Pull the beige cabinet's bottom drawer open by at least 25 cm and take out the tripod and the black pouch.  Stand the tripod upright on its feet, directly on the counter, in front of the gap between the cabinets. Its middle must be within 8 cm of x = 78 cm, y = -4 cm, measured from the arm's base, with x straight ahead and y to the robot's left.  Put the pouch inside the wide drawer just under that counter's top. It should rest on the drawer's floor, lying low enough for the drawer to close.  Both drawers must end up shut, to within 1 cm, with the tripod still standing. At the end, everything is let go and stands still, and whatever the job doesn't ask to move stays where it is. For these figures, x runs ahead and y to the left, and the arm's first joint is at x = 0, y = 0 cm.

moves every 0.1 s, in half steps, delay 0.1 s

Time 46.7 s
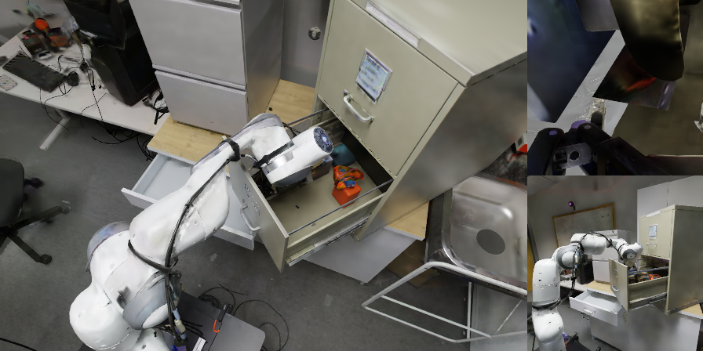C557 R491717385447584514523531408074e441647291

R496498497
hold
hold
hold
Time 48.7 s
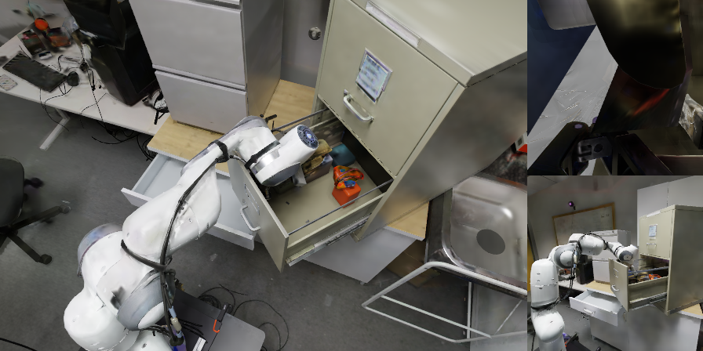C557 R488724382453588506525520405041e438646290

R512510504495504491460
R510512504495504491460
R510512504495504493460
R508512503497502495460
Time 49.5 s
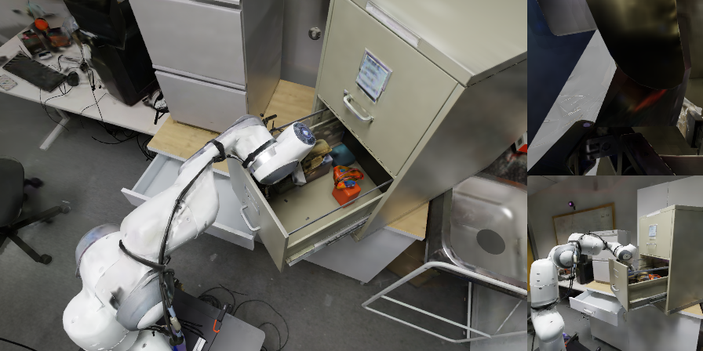C557 R489724383457590506524517404039e438646290

R504508501
R504508501
R502506500
R502506500
R502506500
R502504500
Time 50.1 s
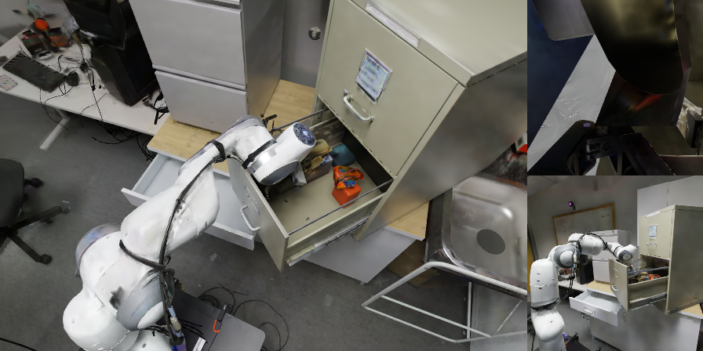C557 R489725383457590505523517404039e438646290

hold
hold
hold
hold
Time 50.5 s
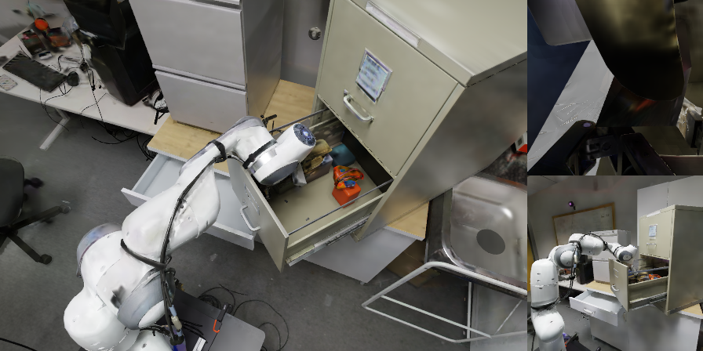C557 R489725383457590505523517404039e438646290

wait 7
R502474500
R502452498
R501416494
R499382494
R497356493
R497346491
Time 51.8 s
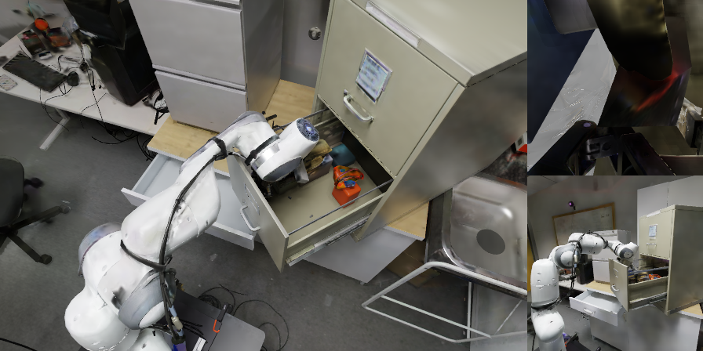C557 R491716382456590505524517404039e439647290

R497344491501502496490
R499346492501502494490
R503348494503506484490
R507350497502508474490
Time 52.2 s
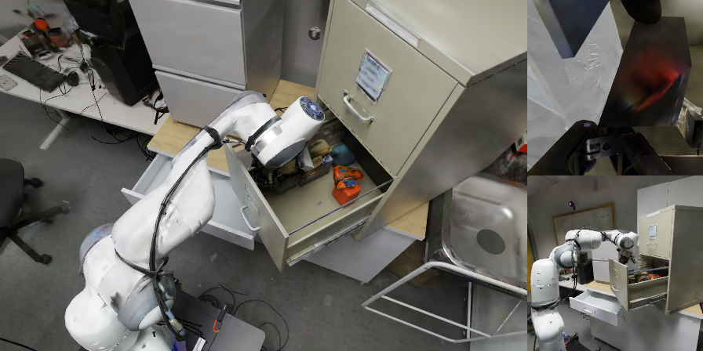C557 R492698381460591506524516404039e439646290

R510360500502510464490
R504366503503512456490
R495374505504512450490
R490380511505512446490
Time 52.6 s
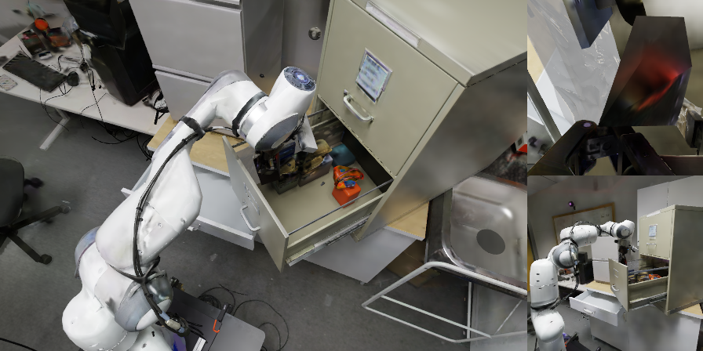C557 R497682381479598507522511403039e436645288

R486386512507512444490
R484390511507512444490
R480394511509512447490
R478398509509512449490
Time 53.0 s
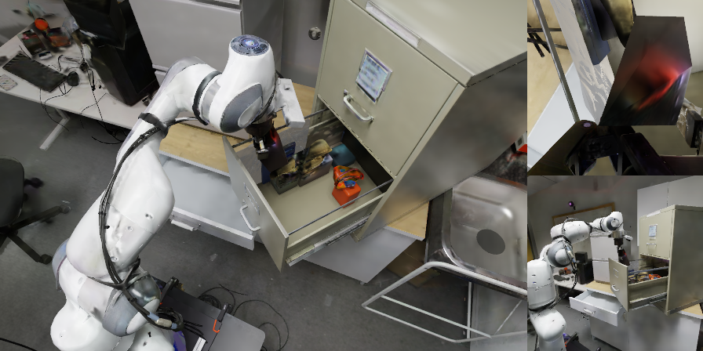C557 R499666384512599507520505402039e430643285

R477406506508510451490
R475414504508510455490
R476438500507508469490
R479460494509504483490
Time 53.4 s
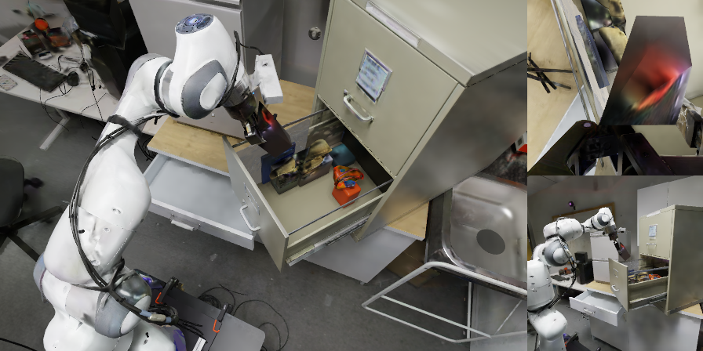C557 R498657386532595507518502402039e427642283

R483476491507504493490
R486482487507502495490
R486482487507502497490
R484482487507502497490
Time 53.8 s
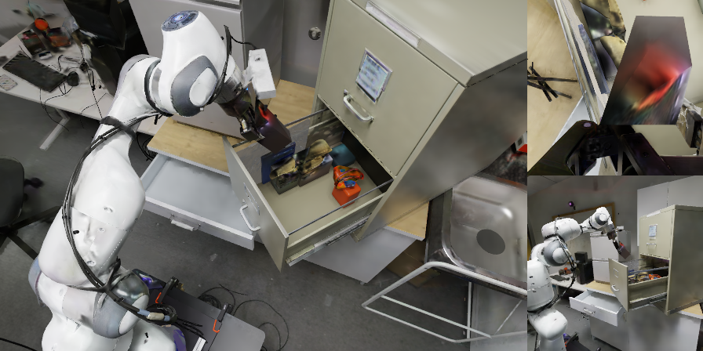C557 R498656387534594508517502402038e425642282

R484484487506502499490
R485488491
R488494496
R494502501
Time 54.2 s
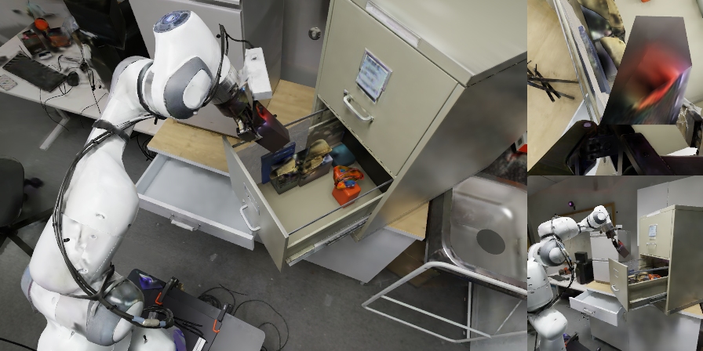C557 R496653385535593510516505401038e424642279

R499504506
R501504506
R503502505
R503500505
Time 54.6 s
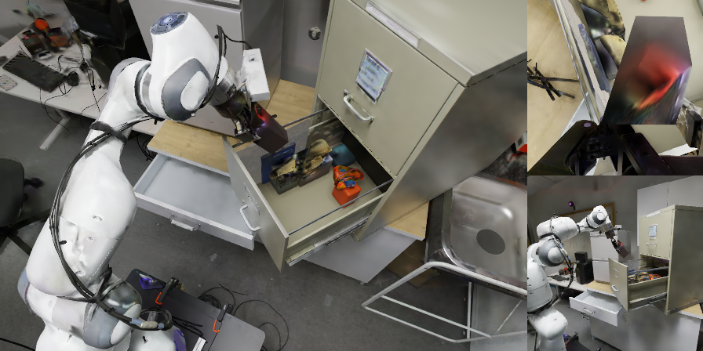C557 R495654385535593510516504401038e424641279

R503498505
R503498505
R501498504
R501498504
R501498504
R501496504
R502496502
R502496502
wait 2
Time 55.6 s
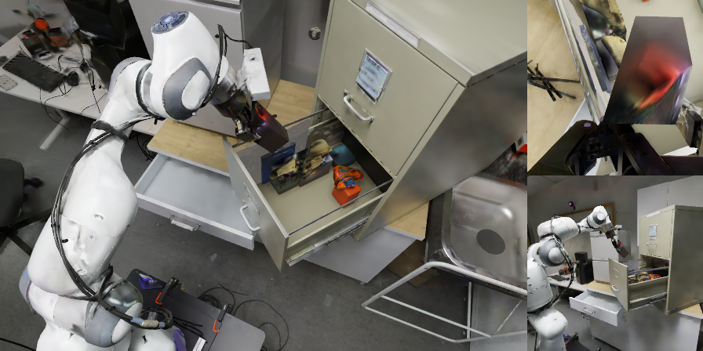C557 R496654385535593510516505401038e424641279

hold
hold
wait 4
R475498526499502494490
R454496555498504488490
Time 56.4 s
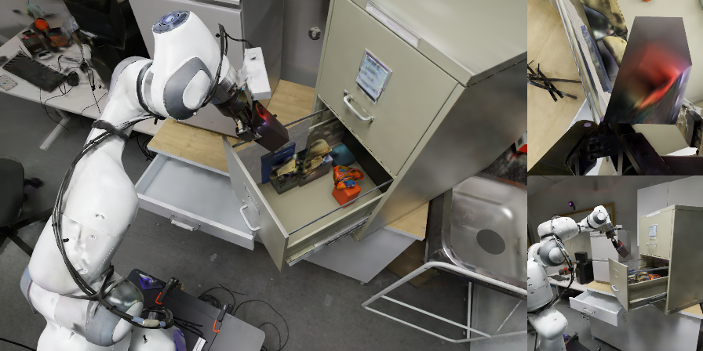C557 R496654386535593511516505401038e424642280

R426502591500508478490
R412508613499512471490
R405528618499514467490
R407544616500516465490
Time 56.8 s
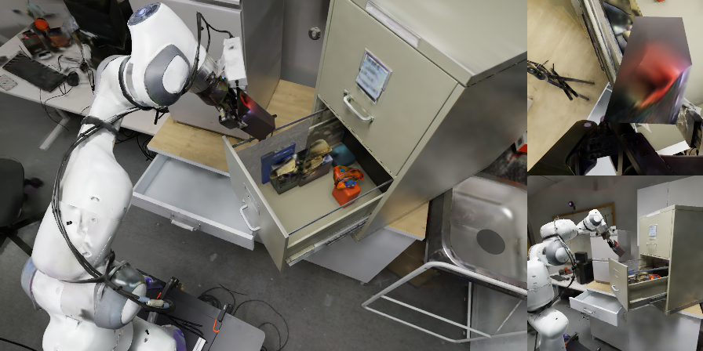C557 R482655400545589510514504401038e423643286

R414568599500516465490
R419584586500516465490
R428606565500516465490
R434620546502514466490
